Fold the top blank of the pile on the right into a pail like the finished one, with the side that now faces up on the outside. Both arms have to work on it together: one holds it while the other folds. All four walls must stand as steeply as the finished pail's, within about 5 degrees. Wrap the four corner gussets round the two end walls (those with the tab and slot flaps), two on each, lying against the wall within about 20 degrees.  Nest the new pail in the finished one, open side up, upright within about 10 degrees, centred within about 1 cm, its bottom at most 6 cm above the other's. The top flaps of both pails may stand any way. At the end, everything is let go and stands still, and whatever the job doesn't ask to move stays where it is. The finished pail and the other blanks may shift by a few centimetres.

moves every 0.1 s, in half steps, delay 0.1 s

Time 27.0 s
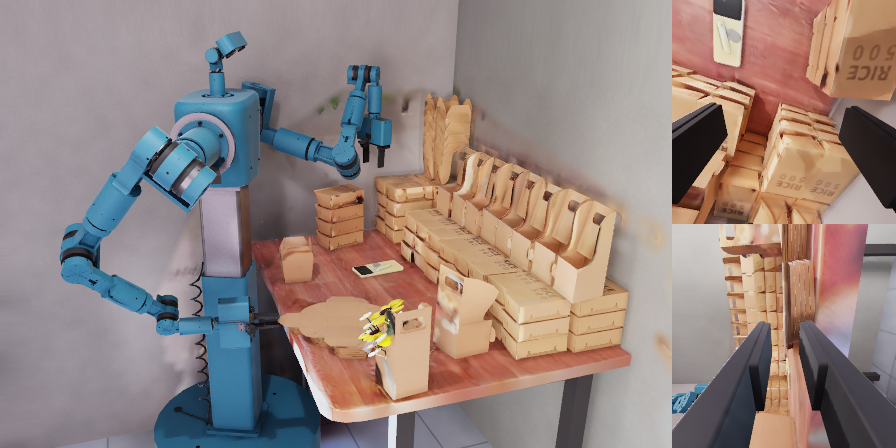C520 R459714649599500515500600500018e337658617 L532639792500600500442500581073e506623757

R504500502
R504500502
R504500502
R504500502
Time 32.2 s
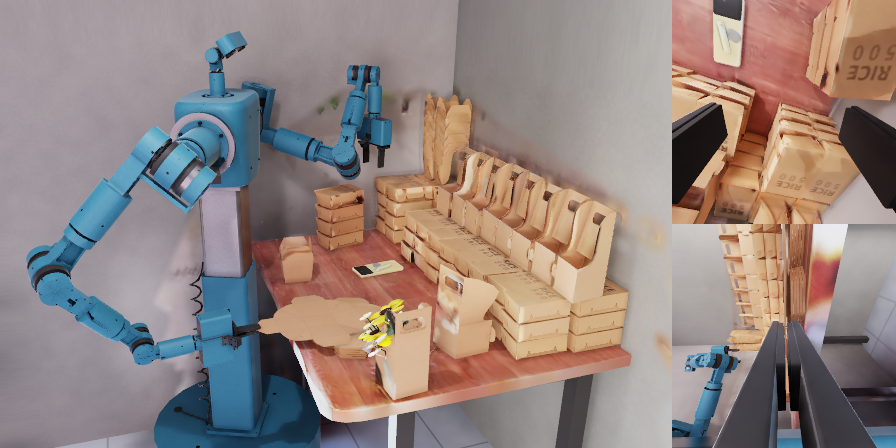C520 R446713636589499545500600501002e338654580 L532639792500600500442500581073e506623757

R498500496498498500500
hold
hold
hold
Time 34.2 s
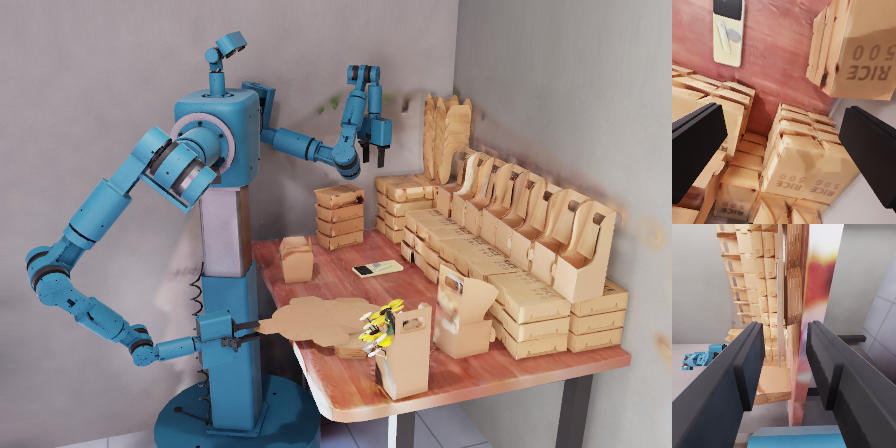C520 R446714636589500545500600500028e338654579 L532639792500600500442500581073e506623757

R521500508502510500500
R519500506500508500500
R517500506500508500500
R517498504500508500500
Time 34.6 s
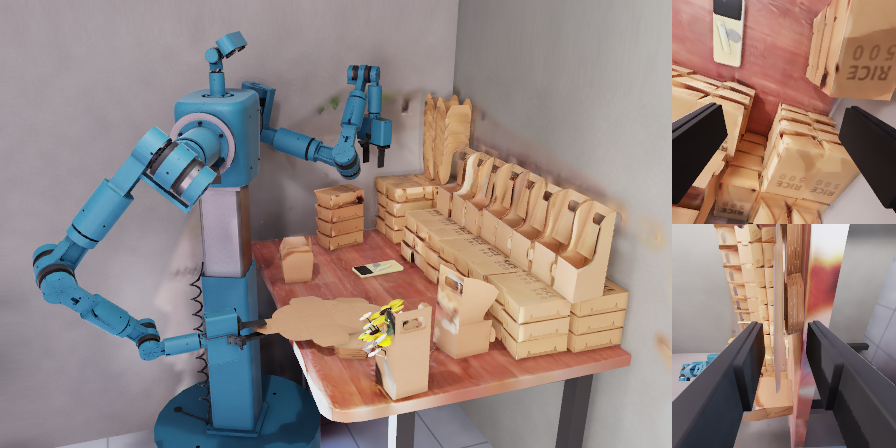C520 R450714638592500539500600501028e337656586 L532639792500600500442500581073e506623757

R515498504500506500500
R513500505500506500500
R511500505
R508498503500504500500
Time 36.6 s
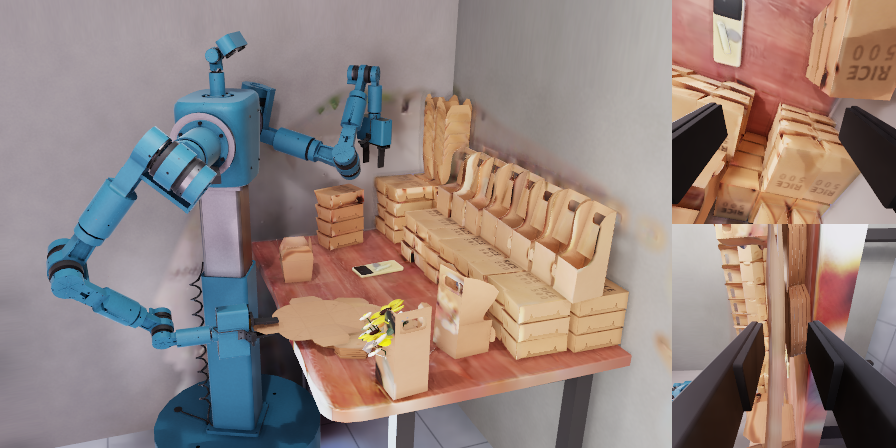C520 R458714640596500527500600500028e337659599 L532639792500600500442500581073e506623757

R504500502
hold
hold
hold
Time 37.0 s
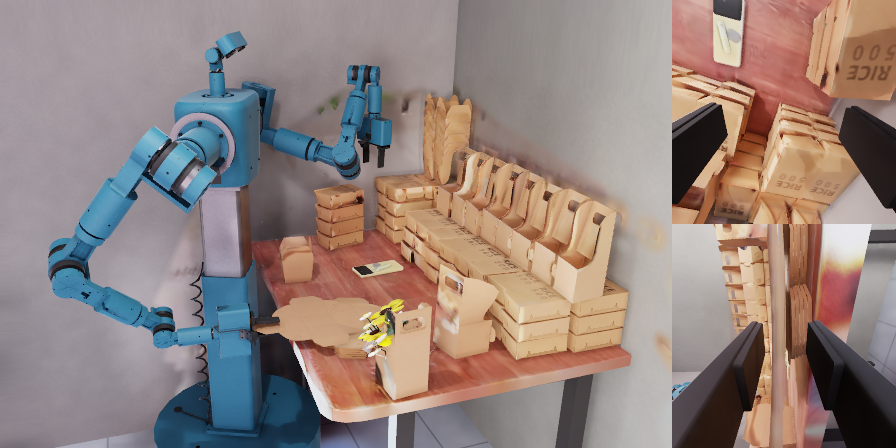C520 R459714641596500526500600500028e337659600 L532639792500600500442500581073e506623757

hold
R500500500500502500473
R502500500500502500473
R500500500500500500486
hold
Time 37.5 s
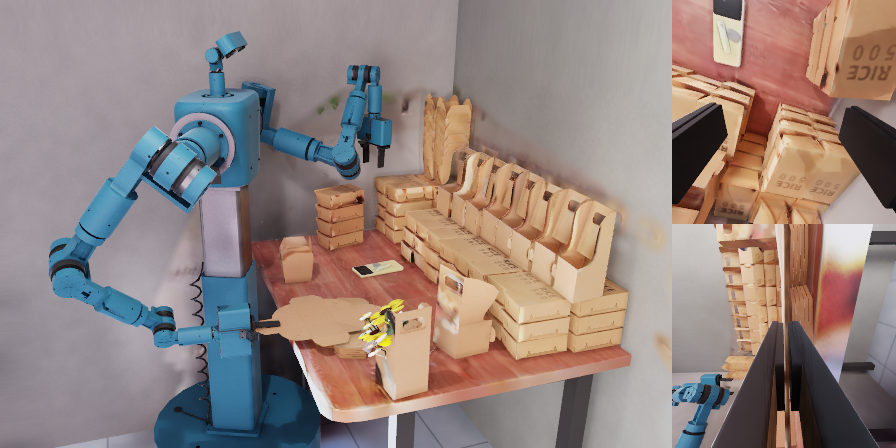C520 R459714641597500526500600500002e337659600 L532639792500600500442500581073e506623757

hold
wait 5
L502498500e500500500
L510494499502506496500e502498502
L522488500503514490500e502498502
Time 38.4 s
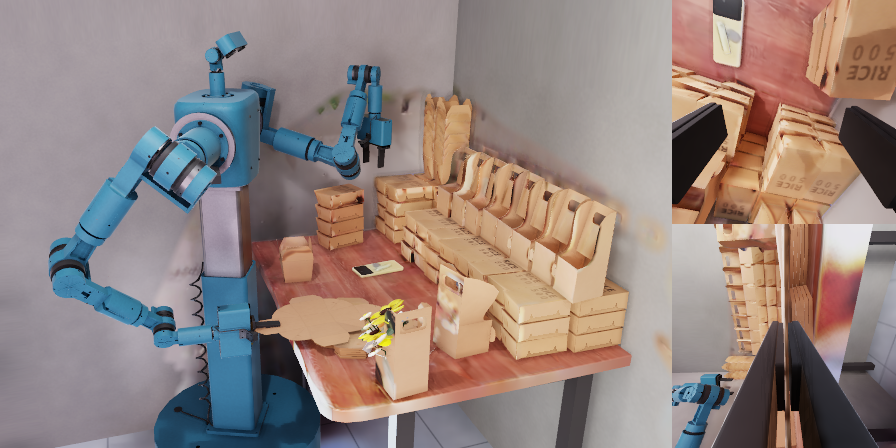C520 R459714641597500526500600500002e337659600 L532639792500600500443500582073e507623757

L532482498505518487500e504496504
L540476496506524485500e507494505
L547468493508530481500e507492507
L553460490510534477500e509492507
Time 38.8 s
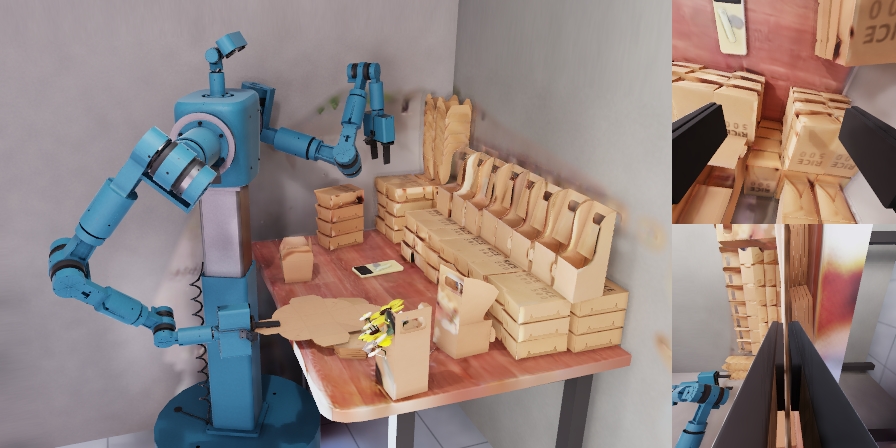C520 R459714641597500526500600500002e337659600 L540635791511599503457502590073e507622758

L559454485511538475500e509490509
L562446479513542474500e509488511
L561440473515544472500e511488511
L561436465517548472500e511488513
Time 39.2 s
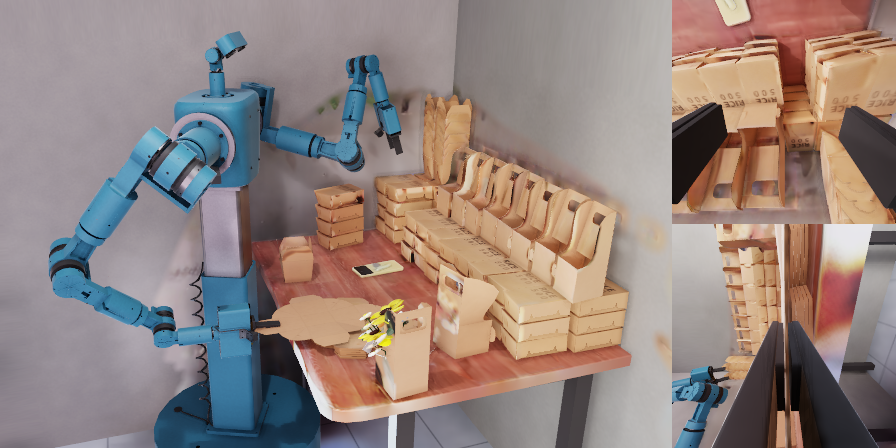C520 R459714641597500526500600500002e337659600 L553624787532594505488499599073e509620760

L560430457519550472500e511486513
L555426450521552470500e511486513
L548424442525554469500e512486515
L541424435527556471500e512486515
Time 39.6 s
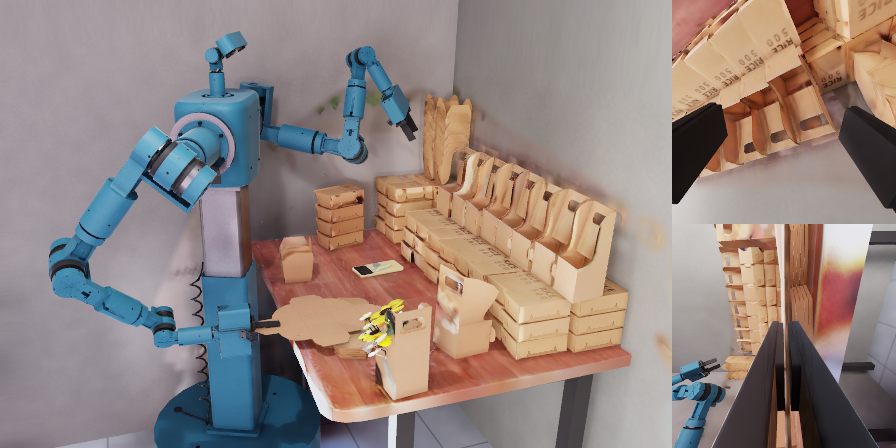C520 R459714641597500526500600500002e337659600 L566608777555583501526481595073e512617763

L532426428527556471500e512484515
L524430423527554471500e512486517
L513436420527554473500e512484517
L505442417529554475500e512484517
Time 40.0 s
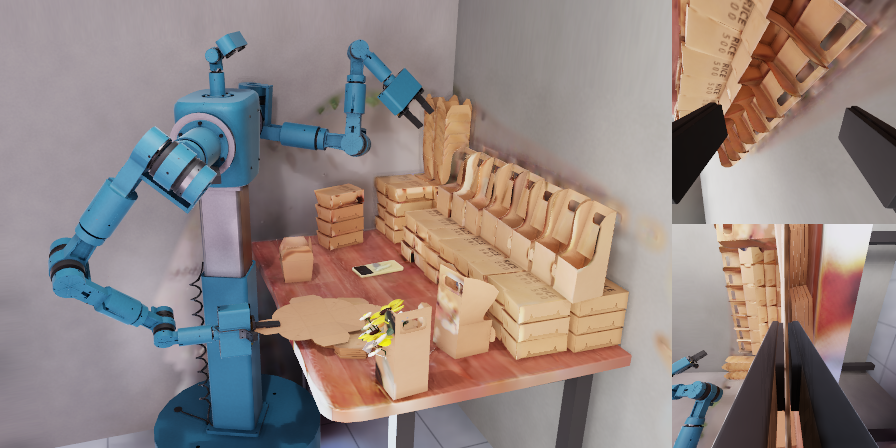C520 R459714641597500526500600500002e337659600 L572592760571570490555454569073e514614766

L497448416529554475500e512484517
L487456417528552477500e510484515
L479466420528550479500e510484515
L473472422526548481500e510484515
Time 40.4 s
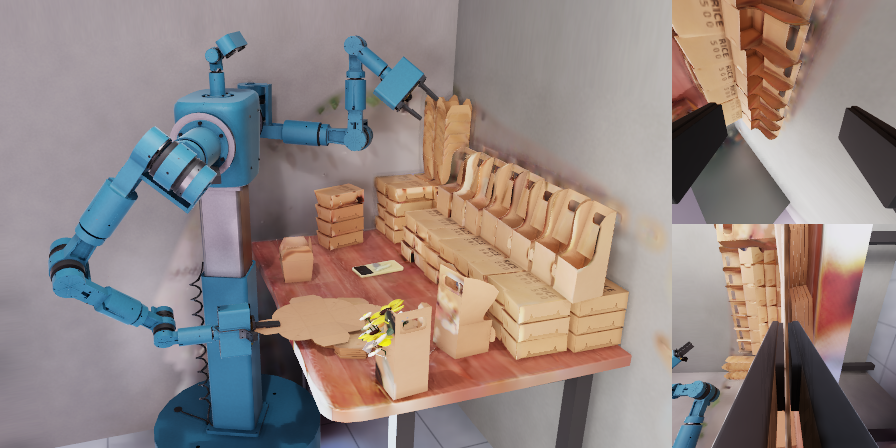C520 R459714641597500526500600500002e337659600 L570582741576560473565431530073e516611769

L470480429524544483500e510484515
L469486435524542483500e508486515
L465492441523540485500e507488513
L466496449519536488500e507488513
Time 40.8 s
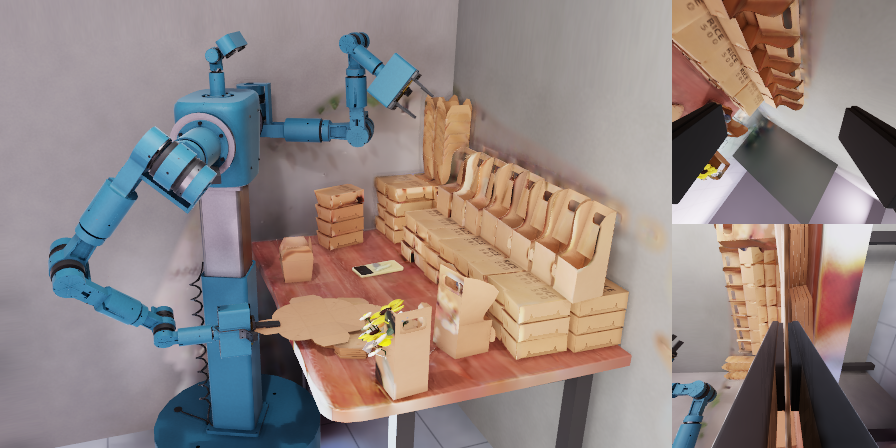C520 R459714641597500526500600500002e337659600 L563578725571556458559420493073e518608773

L467500457517532490500e505490511
L470502465515526492500e505490510
L475502473511522493500e505492510
L477504478510518495500e503496508
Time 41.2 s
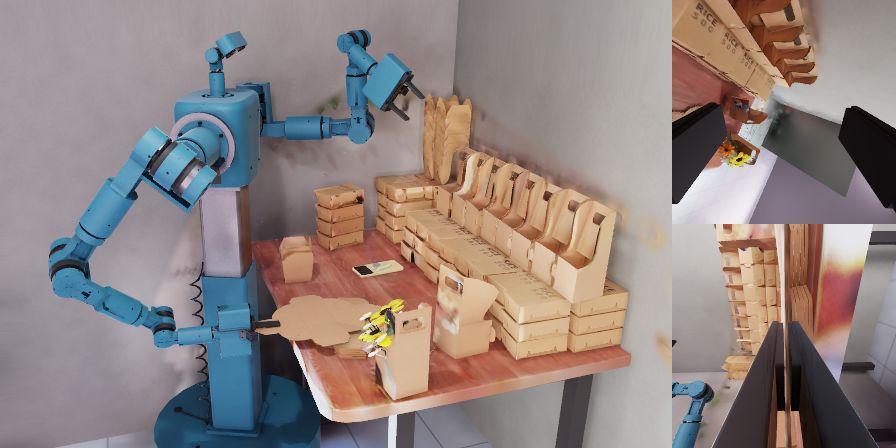C520 R459714641597500526500600500002e337659600 L556578716564557449548418470073e519606775

L484504486506512497500e502496504
L493500493504508498500e500498504
Le500498502
hold
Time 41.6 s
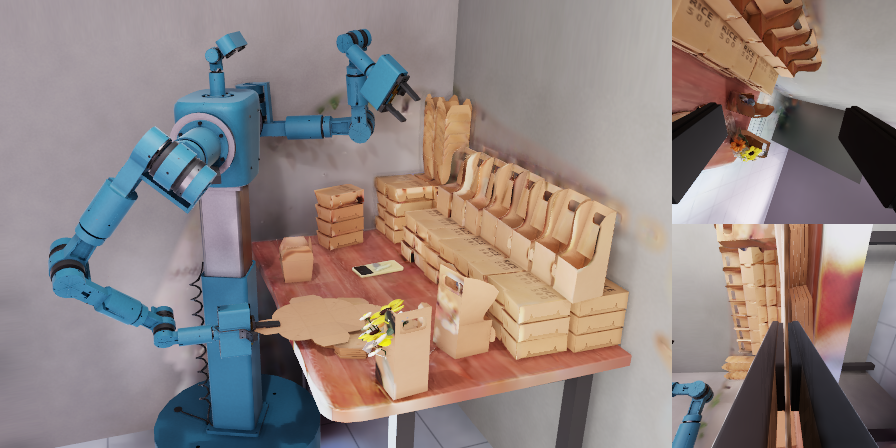C520 R459714641597500526500600500002e337659600 L553578713561557446543418462073e520605776

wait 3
R504488502
R506476503
R506472503502502500499
R505474506
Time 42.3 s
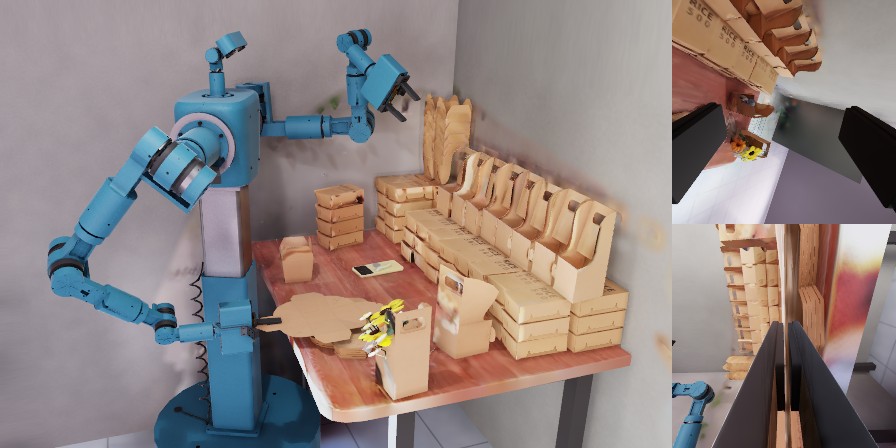C520 R461711641597500526500600500002e336658601 L553578713561558446543418462073e520605776

R505474506
R506474503
R506474503502500500499
R502482504
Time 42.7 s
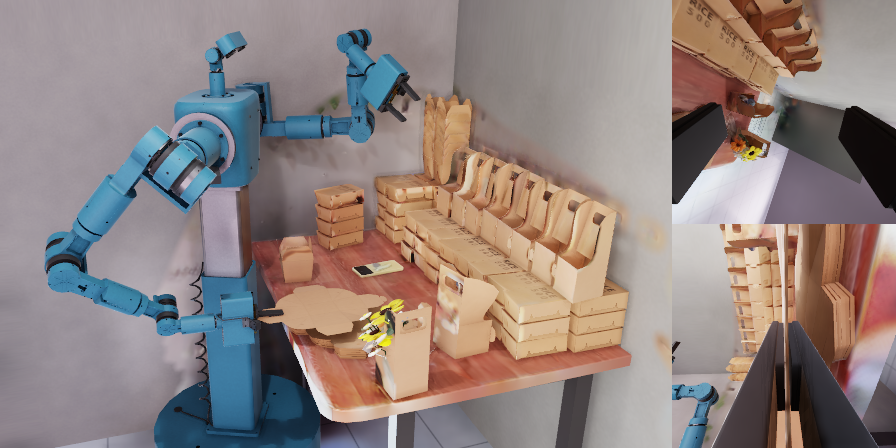C520 R462705642597500525500600501002e334656602 L553578713561558446543418462073e520605776

R504482504
R509476505
R509474505
R509474505502500500499
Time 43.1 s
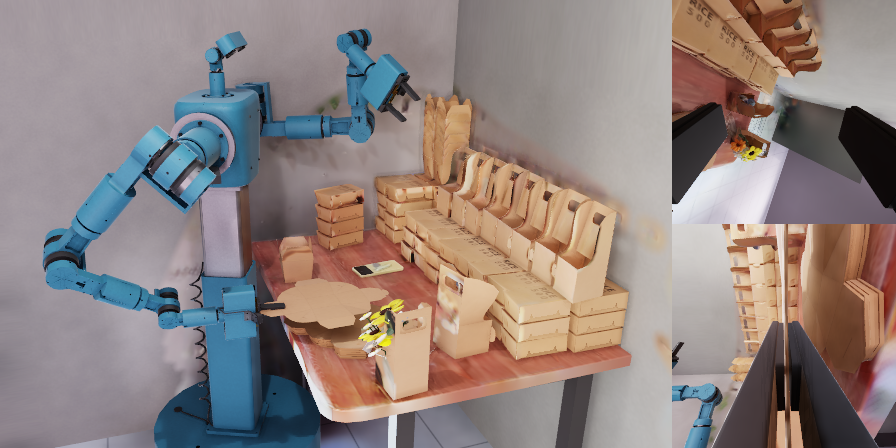C520 R463700643597500525500600502002e333654603 L553578713561558446543418462073e520605776

R509474505
R509476505
R509474505
R504482504
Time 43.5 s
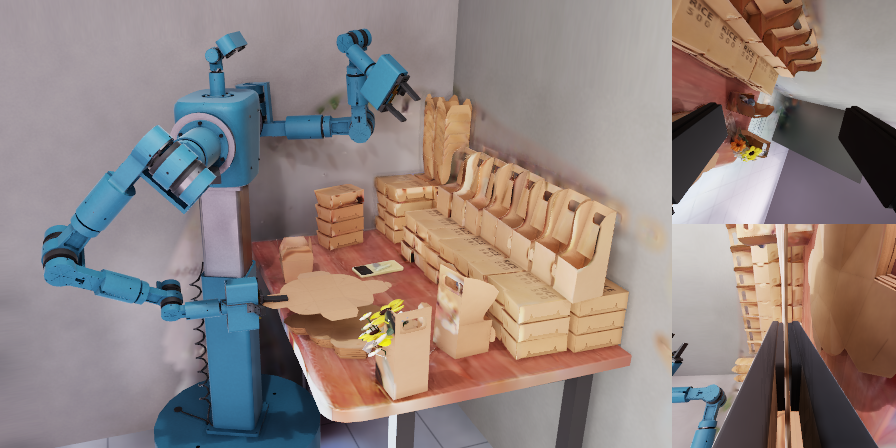C520 R465695644597500525500600503002e332653605 L553578713561558446543418462073e520605776

R509486505502502500499
R517484508
R519482508
R519480508
